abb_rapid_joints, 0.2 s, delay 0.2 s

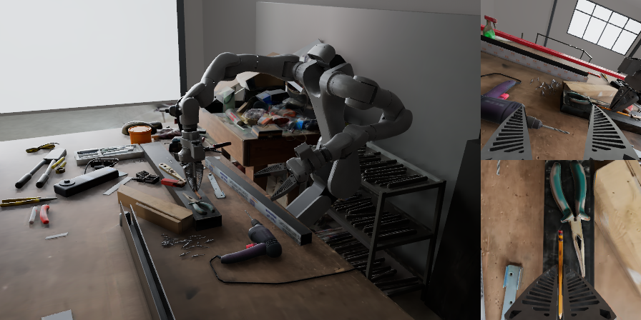R joints 29 -11 -113 -72 44 -48 58, 546 -5 71, -2 8 -100, 100 4 -2, 6. L joints 142 -17 -10 -167 -18 30 -12, 353 252 152, 93 -3 -37, 10 -94 32, 119. Camera 977 1679 822, -33 -88 -34, -94 35 0
T_ROB_R: MoveAbsJ [29.1,-11.3,-113.5,-72.2,44.3,-48.2,57.9], vmax, fine, tool0;
T_ROB_R: g_MoveTo 6.3;
T_ROB_L: MoveAbsJ [141.7,-17.3,-10.1,-166.5,-17.7,30.5,-12.3], vmax, fine, tool0;
T_ROB_L: g_MoveTo 119.0;

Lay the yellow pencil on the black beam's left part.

T_ROB_R: MoveAbsJ [28.3,-11.2,-113.7,-72.1,43.9,-47.9,57.1], vmax, fine, tool0;
T_ROB_R: g_MoveTo 2.1;
T_ROB_L: g_MoveTo 118.3;
